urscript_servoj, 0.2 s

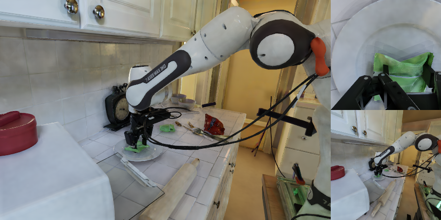R joints 20 36 -30 -99 21 131 4, 662 -77 28, 0 -2 -100, 36 93 -2, 51. Camera 325 624 455, 30 -90 -31, -94 -33 6
servoj([0.3457, 0.6332, -0.5204, -1.7364, 0.3631, 2.2802, 0.0629])
rq_move(105)

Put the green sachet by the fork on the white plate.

servoj([0.3357, 0.6208, -0.5095, -1.7553, 0.3799, 2.2890, 0.0442])
rq_move(0)
